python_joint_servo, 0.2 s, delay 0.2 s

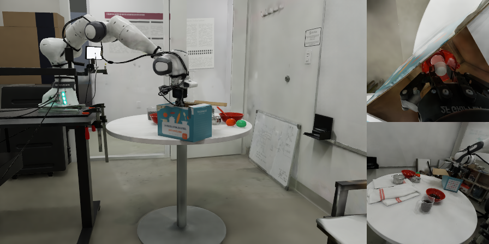R joints -37 62 6 -67 -5 128 -32, 639 -389 84, -1 5 -100, -4 100 5, 32. Camera 435 -1759 321, 16 97 -18, 99 -16 0
arm.servo_j([-0.637, 1.087, 0.112, -1.172, -0.092, 2.237, -0.560])
arm.gripper.move(0.032)

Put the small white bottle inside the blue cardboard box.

arm.servo_j([-0.612, 1.122, 0.087, -1.125, -0.118, 2.227, -0.545])
arm.gripper.move(0.044)
